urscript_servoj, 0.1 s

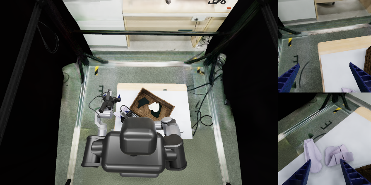R joints -43 -14 91 -83 17 44 -16, 280 146 102, 51 57 -64, 75 -67 1, 60. L joints 3 8 1 -118 13 54 96, 439 227 235, 79 -10 -60, -13 -99 -1, 103. Camera 69 -34 1432, 31 2 -95, 2 -100 -1
servoj([-0.7448, -0.2413, 1.5882, -1.4570, 0.2971, 0.7766, -0.2862]) # right
rq_move(107) # right
servoj([0.0481, 0.1428, 0.0157, -2.0561, 0.2188, 0.9464, 1.6727]) # left
rq_move(0) # left

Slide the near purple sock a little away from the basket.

servoj([-0.7444, -0.3669, 1.6034, -1.7480, 0.2766, 0.9272, -0.3284]) # right
rq_move(45) # right
